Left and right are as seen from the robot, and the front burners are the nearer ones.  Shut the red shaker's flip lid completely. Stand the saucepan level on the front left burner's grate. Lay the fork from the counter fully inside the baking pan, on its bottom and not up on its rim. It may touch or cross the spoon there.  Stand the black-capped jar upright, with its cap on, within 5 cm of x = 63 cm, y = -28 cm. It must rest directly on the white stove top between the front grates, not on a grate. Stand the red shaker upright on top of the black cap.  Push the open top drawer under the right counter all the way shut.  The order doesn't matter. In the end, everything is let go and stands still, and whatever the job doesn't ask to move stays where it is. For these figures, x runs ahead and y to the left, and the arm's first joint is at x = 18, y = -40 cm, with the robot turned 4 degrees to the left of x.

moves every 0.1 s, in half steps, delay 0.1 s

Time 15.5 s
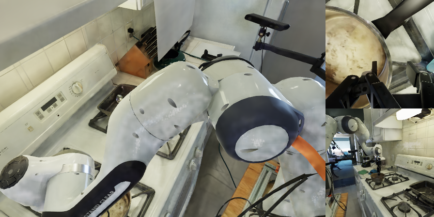C545 R435684309512599507413514452050e531561317

hold
hold
hold
hold
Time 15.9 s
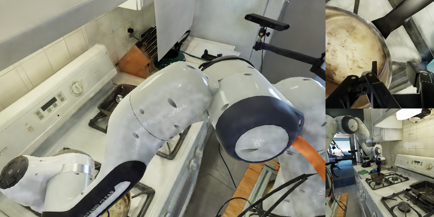C545 R435684309512599507413514452050e531561317

hold
hold
hold
hold
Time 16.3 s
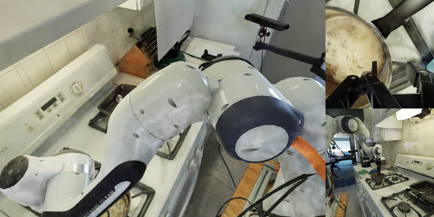C545 R435684309512599507413514452050e531561317

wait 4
R497476497
R493450494
R497424503500498500533
R501408511500498502533
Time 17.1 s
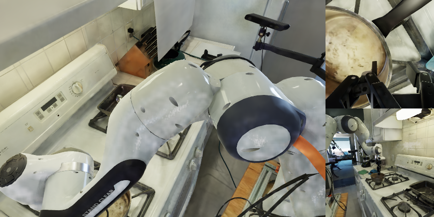C545 R434678310513599507413514453056e534559317

R518424534498494501531
R536444554498492501522
R552470571498492500513
R562486580498492500500
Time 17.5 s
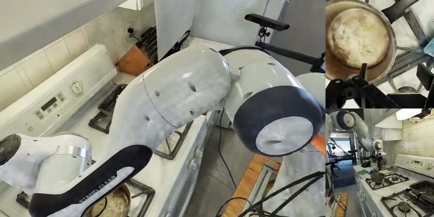C545 R438669318512599507413514453083e539554318

R565492578498490501500
R563492576497490503500
R561490575497490505500
R559490575499490506500
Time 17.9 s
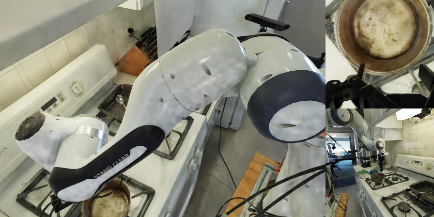C545 R445668329514599506414515451083e545551320

R559490577499490506500
R559490577498490508500
R557490576498490508500
R557490576498490508500
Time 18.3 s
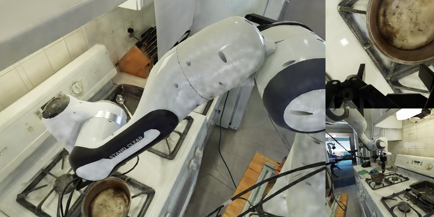C545 R454667341513599505415514449083e551547322

R557490576500490506500
R553490575500488506500
R553490575500488508500
R553488575498488508500
